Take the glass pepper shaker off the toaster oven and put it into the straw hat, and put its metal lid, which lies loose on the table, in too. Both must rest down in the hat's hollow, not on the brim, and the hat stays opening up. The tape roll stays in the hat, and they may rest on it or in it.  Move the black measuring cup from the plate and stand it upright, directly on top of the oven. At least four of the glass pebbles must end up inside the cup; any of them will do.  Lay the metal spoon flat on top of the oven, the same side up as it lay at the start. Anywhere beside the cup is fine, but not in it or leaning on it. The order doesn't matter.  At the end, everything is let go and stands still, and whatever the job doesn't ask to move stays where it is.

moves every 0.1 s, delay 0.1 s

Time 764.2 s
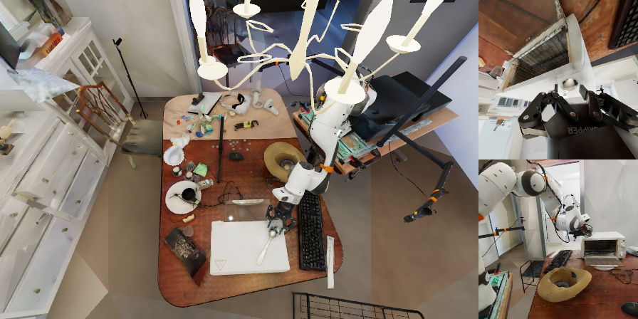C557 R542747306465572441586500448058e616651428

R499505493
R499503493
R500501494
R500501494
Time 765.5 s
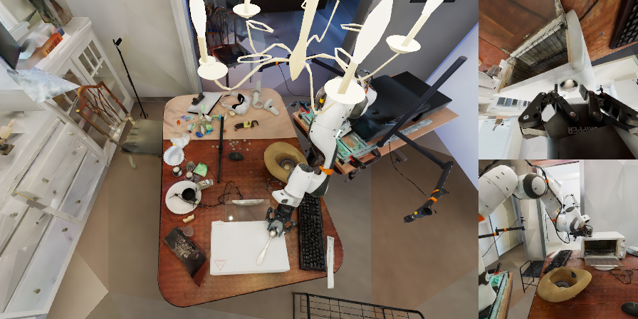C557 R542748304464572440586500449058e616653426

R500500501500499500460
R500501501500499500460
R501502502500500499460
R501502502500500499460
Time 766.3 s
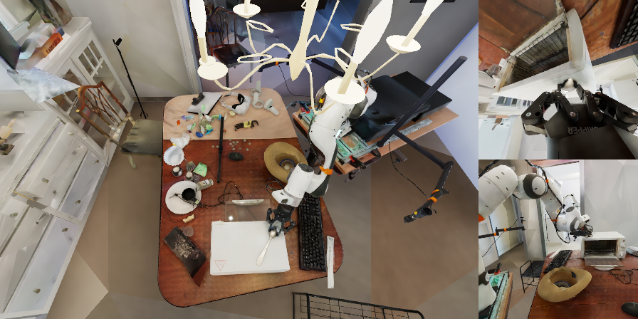C557 R541747304464572440586500449044e616653426

R501502502
R501502502
R501502502
R501502502
R501502501
R501502502
R501502502
R501502501
R501502501
R501502501
R501502501
R501502501
R501502501
R501502501
R501494502
R501487502501501500490
R503476507501502500490
R505465512501503500490
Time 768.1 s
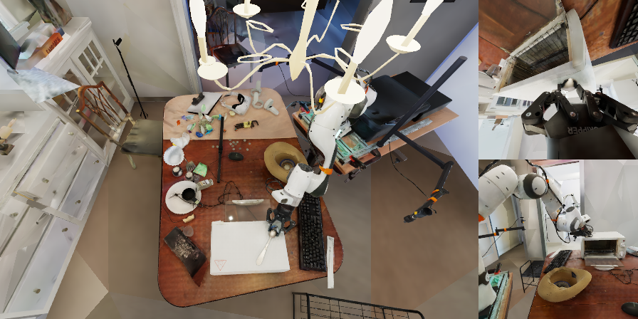C557 R541747304465572440586500449044e615652427

R501459522500505500490
R497454529499506500490
R488460536498507500490
R482467540498507500490
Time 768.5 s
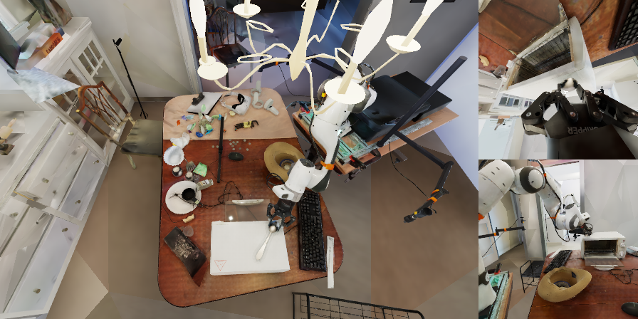C557 R541743310464573442585501448044e617647430

R480474536497507500490
R478477535496506501490
R478478533496506501490
R481478527496505501490
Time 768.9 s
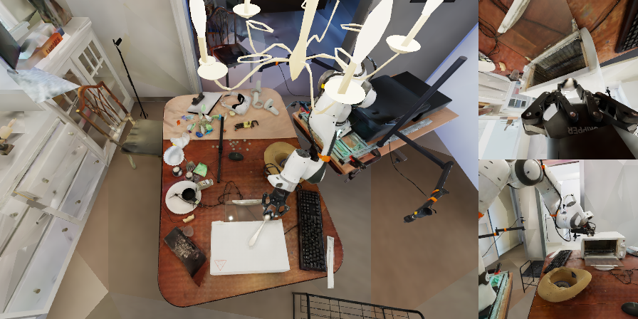C557 R535742323461575446582501443044e616641435

R479477528496504502490
R477476529495504502490
R479476526495503503490
R476477528496504503490
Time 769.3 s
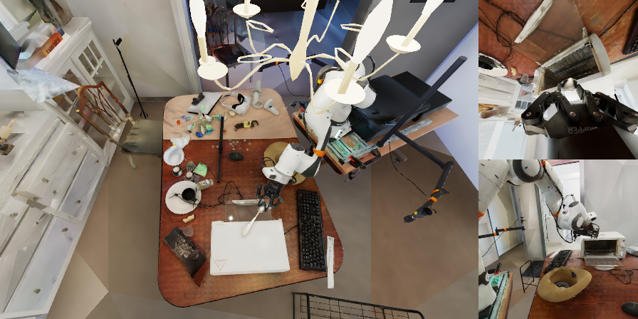C557 R528743334459575447579500439044e613639440

R474479529496504503490
R477479524496503503490
R475482525496503503490
R472484526496504503490
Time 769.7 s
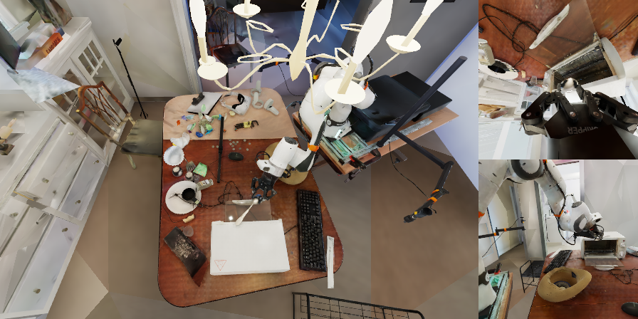C557 R521744346457575449577500436044e609637446

R473484523496504504490
R471487523496504504490
R469490522496504504490
R471491518496503504490
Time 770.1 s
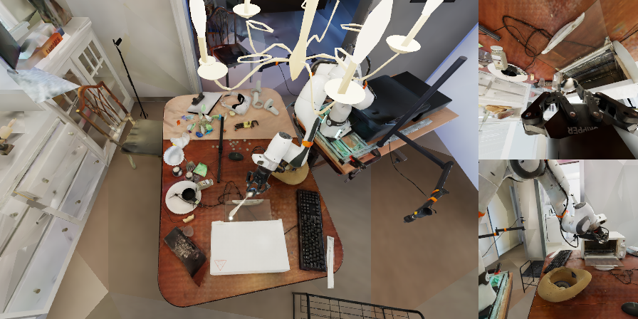C557 R515746355456575451574500433044e606638450

R467495518495504504490
R465499519495504504490
R466498515495504504490
R463501515495504504490
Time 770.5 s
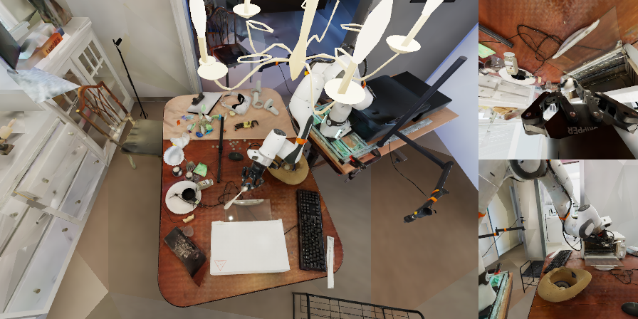C557 R509749364454575453572500430044e602639454

R460501514495504504490
R461499510495504505490
R457501511495504505490
R456503512496504505490
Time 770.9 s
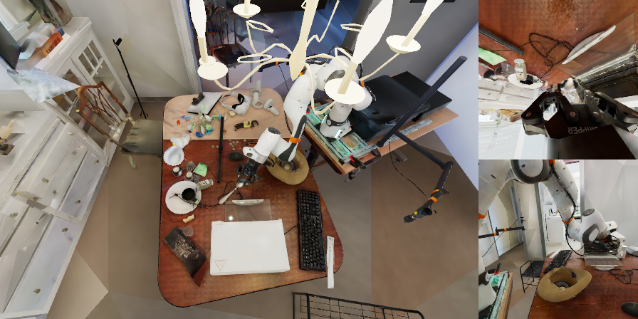C557 R502755373453576455569500428044e598643458

R458501510496504505490
R456503512496504505490
R454504513495504505490
R456502510495504506490
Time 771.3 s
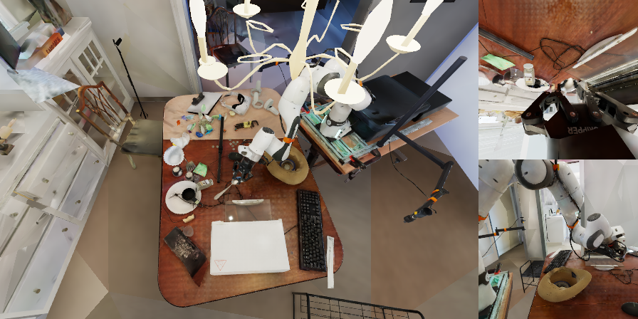C557 R495761380451576456567500425044e594649460

R455506511495505506490
R454510510496505506490
R460505503496504506490
R461509500496503506490
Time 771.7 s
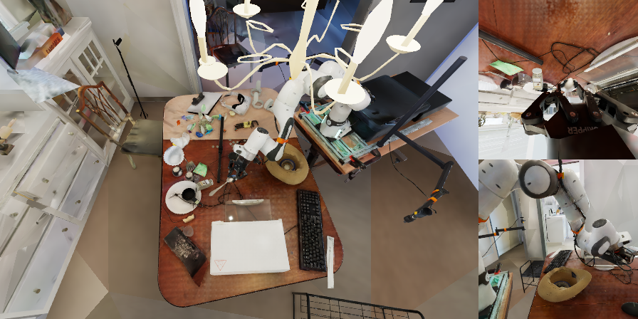C557 R487769387449575458563499423044e589657463

R463510497496502506490
R467506495497502506490
R469506493497501505490
R471503490497501505490
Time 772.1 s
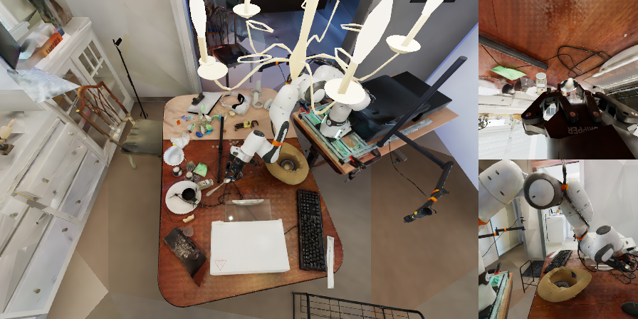C557 R483776389449575458562499422044e587663463

R472501490497501505490
R474499491497501505490
R476497491497501505490
R477496491497501505490
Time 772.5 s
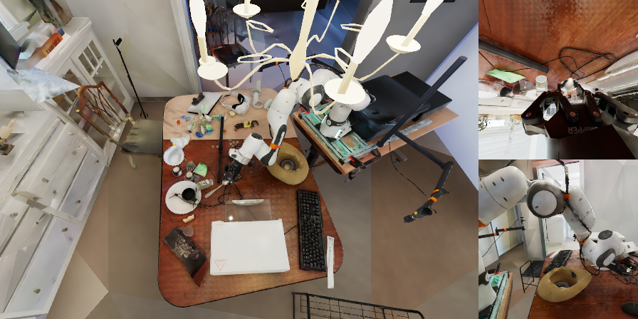C557 R481781388448574458562499422044e585669463

R478495491498501504490
R479494491498501504490
R479494491498501504490
R480493491498501504490
